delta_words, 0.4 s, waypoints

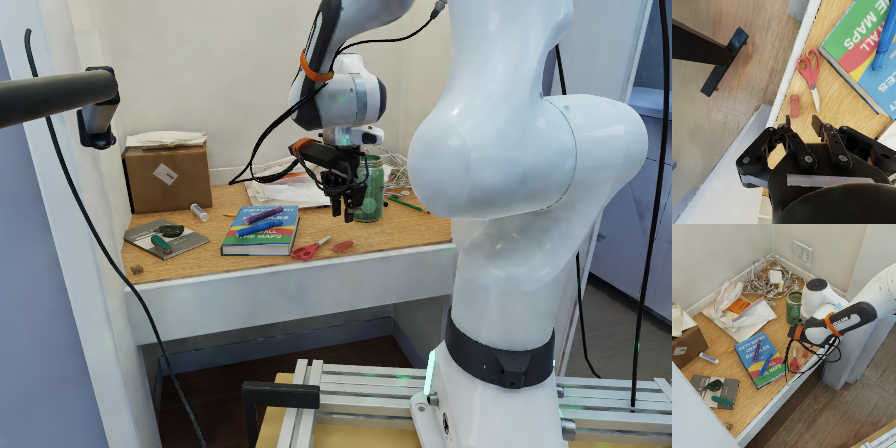R 15 397 989, 0 100 0, -61 0 79, 42. Camera 482, 0 39 92, 100 0 0

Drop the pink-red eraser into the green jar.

R down 69 near 1 ccw 1 close 1
